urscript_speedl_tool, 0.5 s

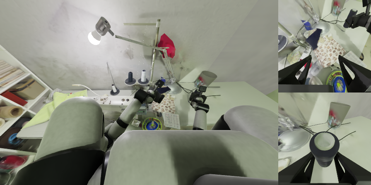R 510 523 473, 42 39 82, 90 -6 -44, 50. L 150 450 412, 60 59 54, 66 1 -75, 80. Base. Camera 695, 0 72 70, 100 0 0

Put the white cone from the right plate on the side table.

speedl(in_tool([0.037, -0.051, -0.017, 0.15, -0.01, -0.03]), a=5) # right
rq_move(234) # right
speedl(in_tool([0.043, -0.115, 0.005, 0.13, 0.10, -0.08]), a=5) # left
rq_move(41) # left
set_base([0.000, 0.000, 0.000])
